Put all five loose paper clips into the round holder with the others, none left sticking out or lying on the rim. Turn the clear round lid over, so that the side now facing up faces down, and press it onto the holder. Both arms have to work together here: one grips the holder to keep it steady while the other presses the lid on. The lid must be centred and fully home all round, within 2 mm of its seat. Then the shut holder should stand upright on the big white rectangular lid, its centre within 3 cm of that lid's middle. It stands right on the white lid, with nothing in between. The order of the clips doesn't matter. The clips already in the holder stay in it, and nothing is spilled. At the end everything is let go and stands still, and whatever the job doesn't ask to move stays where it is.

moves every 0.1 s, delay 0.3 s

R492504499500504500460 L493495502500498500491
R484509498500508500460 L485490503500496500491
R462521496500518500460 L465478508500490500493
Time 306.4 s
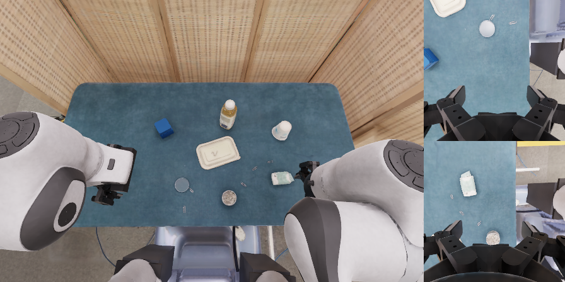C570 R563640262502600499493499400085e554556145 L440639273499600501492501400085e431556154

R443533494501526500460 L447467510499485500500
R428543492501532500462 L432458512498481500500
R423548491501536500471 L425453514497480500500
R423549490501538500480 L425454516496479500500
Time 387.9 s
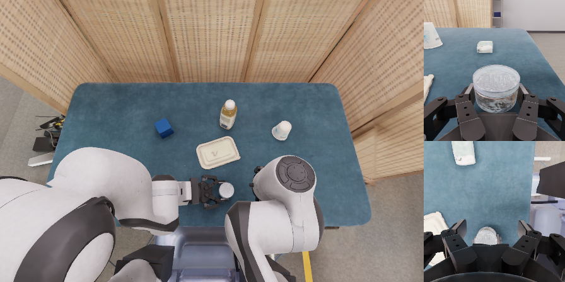C570 R540671266501600500498500400074e550549164 L517703274594533512512501401055e443567244

R496494493500497501500 L492491572499478496490
R495494494 L494497566499483496490
R495495495 L496504560499487496490
R496497496 L498512546499492496490
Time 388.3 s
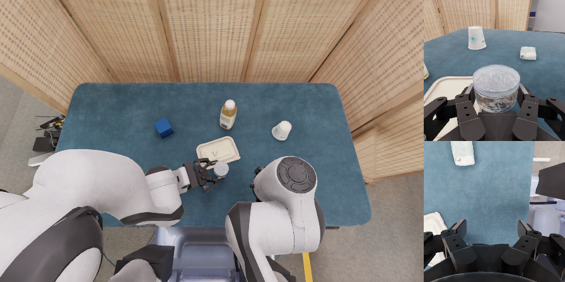C570 R540671266501600500499500400074e550550163 L512698295587534536537502407055e442564241

R496499498 L500519535499496496490
R497501499 L502518522499498496490
R498502500 L504515515500499496490
R499502501 L505508510500500496490
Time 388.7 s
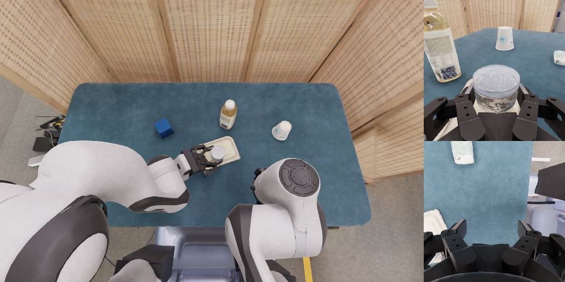C570 R540669264500600500501500400074e550550160 L509699311582534547549502413055e442567244

R499501501 L505501508501501496490
R499501501 L505496507502501496490
R499501501 L505494506502501496490
L505493505502501496490
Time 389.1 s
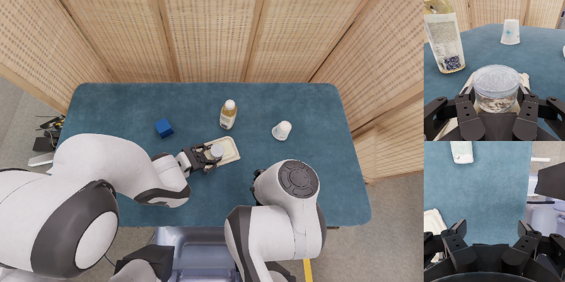C570 R539669264500600500501500400074e550551159 L508705314581534548551500414055e442572249

L504494505502501496490
L504494504502501496490
L503496502501501497490
L502498500
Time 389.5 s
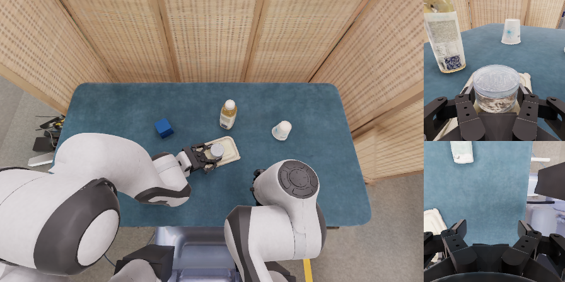C570 R539669264500600500501500400074e550551159 L509705315581534548551500414055e442572250

L501499499
R499500502 L502499499
R500499502 L502499499
R500499502
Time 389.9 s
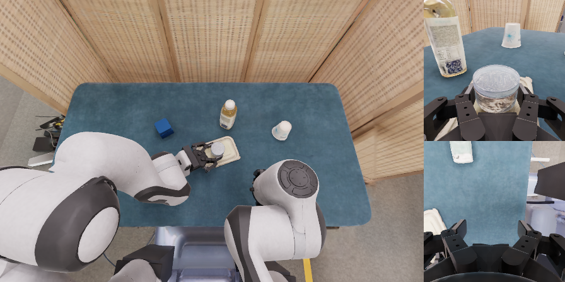C570 R539670264500600500501500400074e550550160 L509704316582531548551500414055e441573250

R500499502
R500499502
R500499502
hold
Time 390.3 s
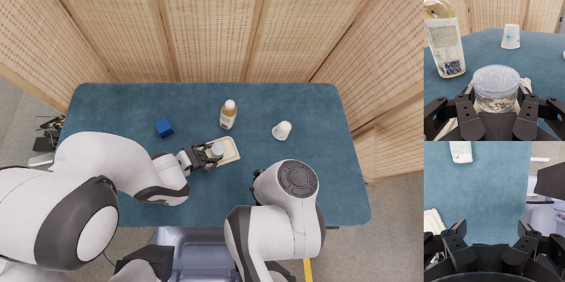C570 R539670264500600500501500400074e550550160 L510704316582531548550500414055e441573250

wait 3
L499504500
L499509500
L499512500
L499514500
L500513501
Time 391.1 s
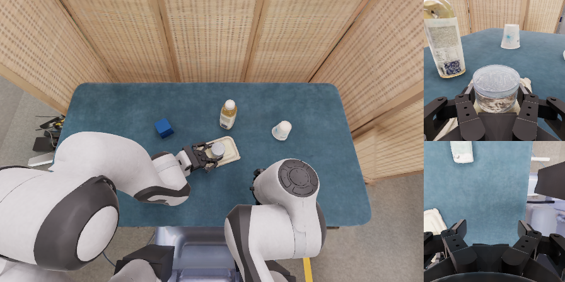C570 R539670264500600500501500400074e550550160 L510704316582531548550500414055e441573251

L500511502
L499508502
L499506502
L499504502
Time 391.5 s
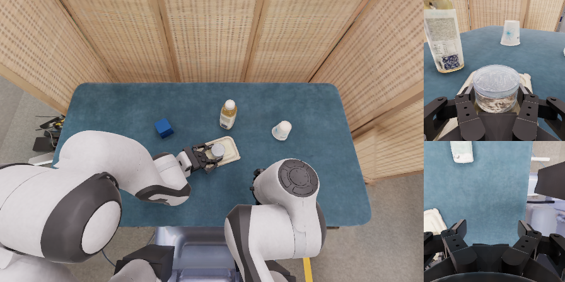C570 R539670264500600500501500400074e550550160 L510707315582532547550498414055e441575252

L499503501
L499503501
L499502501
L498502501
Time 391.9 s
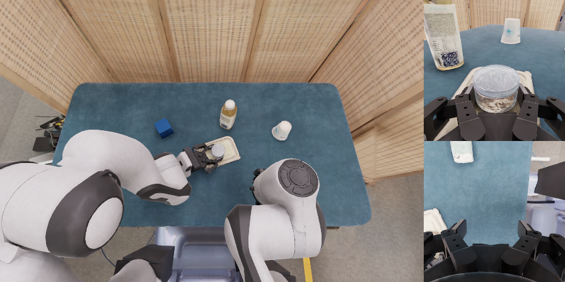C570 R539670264500600500501500400074e550550160 L510708315582532547550498414055e441576253

L498502501
hold
hold
hold
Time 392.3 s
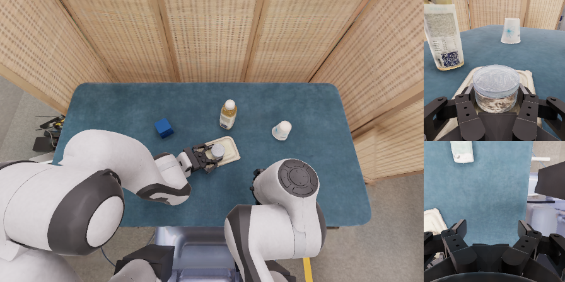C570 R539670264500600500501500400074e550550160 L510709315582531548550499414055e441577254

hold
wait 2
L500498499500500500522
L498496500500500500522
L498495500500500500522
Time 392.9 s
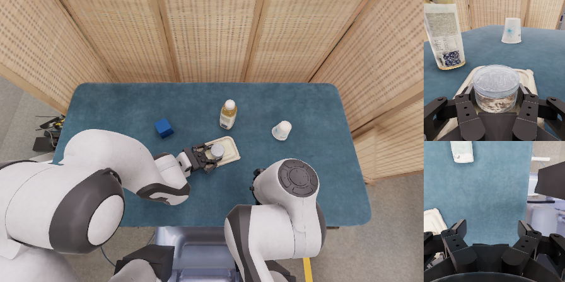C570 R539670264500600500501500400074e550550160 L509709316582531548550500414055e441577254

L498494500500500500515
L494486497500500500507
L491478494
L477460486
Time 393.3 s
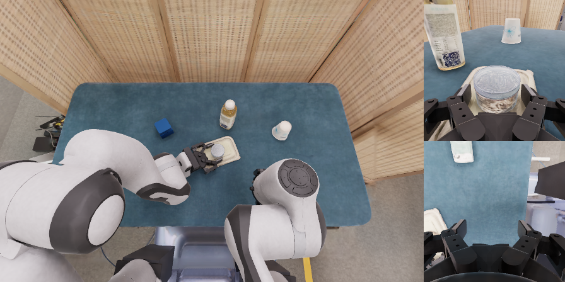C570 R539670264500600500501500400074e550550160 L509709316582531548550500414073e441577254

L465445478
L458439473
L455439470
L463451472
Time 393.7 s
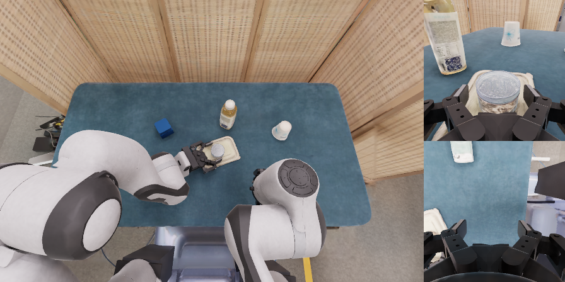C570 R539670264500600500501500400074e550550160 L508705316583530547549501413076e440574251

L473463475
L484477481
L491486485
L494492489
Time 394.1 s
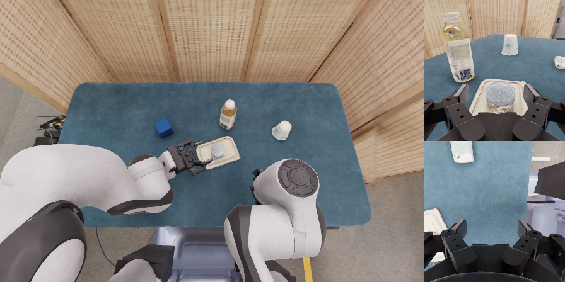C570 R539670264500600500501500400074e550550160 L497691311583530548550502413076e436562239

L494495491
L495496493
L495495493
L495495494
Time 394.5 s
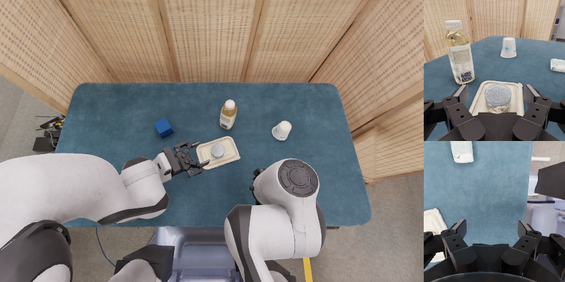C570 R539670264500600500501500400074e550550160 L495687309583530548550502413076e436559233

L496495496
L498497498
hold
hold
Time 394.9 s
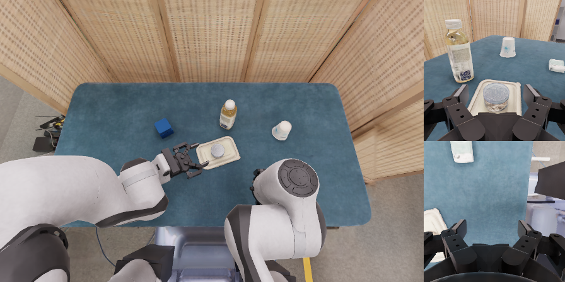C570 R539670264500600500501500400074e550550160 L494687307582531548550500413076e436558232

hold
L501501500
L501501500
L501501501
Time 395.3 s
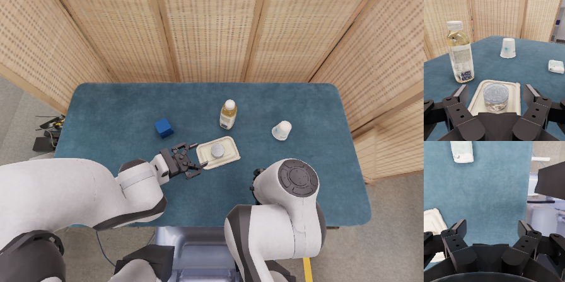C570 R539670264500600500501500400074e550550160 L494686307582531548550500414076e436557231

L501501501
hold
hold
L500502501
L500502501
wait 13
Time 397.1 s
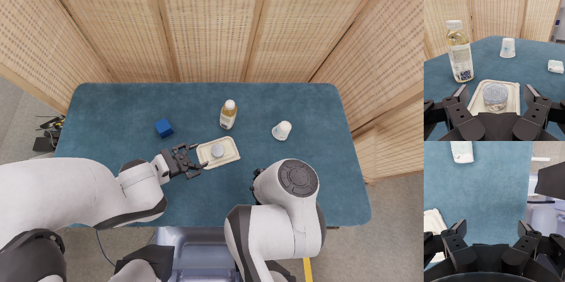C570 R539670264500600500501500400074e550550160 L494686307582531548550500414076e436558231

hold
hold
hold
hold
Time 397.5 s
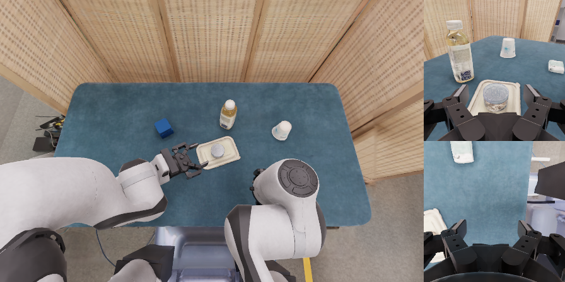C570 R539670264500600500501500400074e550550160 L494686307582531548550500414076e436558232

done
